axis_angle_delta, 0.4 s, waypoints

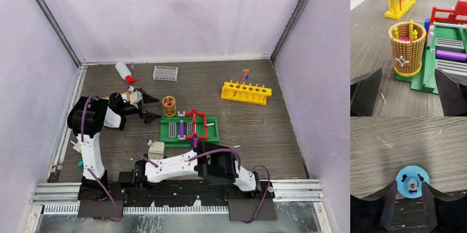R 87 78 47, 63 -8 -77, -15 -99 -2, 40. L 373 78 89, 18 -98 -1, -98 -18 0, 87. Camera -171 -29 950, 50 2 -87, -1 -100 -3

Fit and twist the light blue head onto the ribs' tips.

right position: 0.0 -0.5 -1.0; rotation: -0.64 0.35 0.69 1.5; gripper: 4.0
left position: 0.0 0.0 0.0; gripper: 8.7
